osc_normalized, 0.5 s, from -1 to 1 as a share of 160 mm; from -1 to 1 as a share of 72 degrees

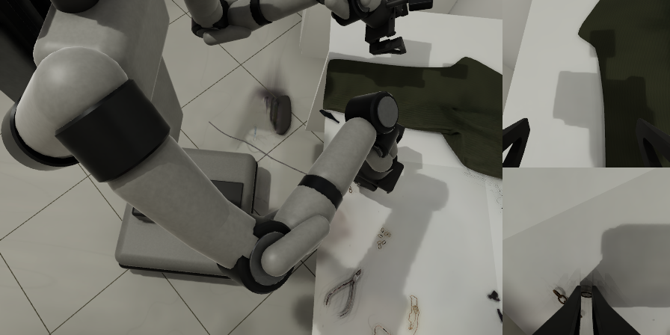R 483 -49 14, 0 1 -100, 90 -43 0, 9. L 552 282 109, 77 14 -63, -1 -97 -23, 89. Base. Camera 271 -321 739, -4 36 -93, 100 10 0

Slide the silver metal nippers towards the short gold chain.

[0.000, 0.000, 0.000, 0.000, 0.000, 0.000, 0.47, 0.000, 0.000, 0.000, 0.000, 0.000, 0.000, -0.99, 0.000, 0.000, 0.000]
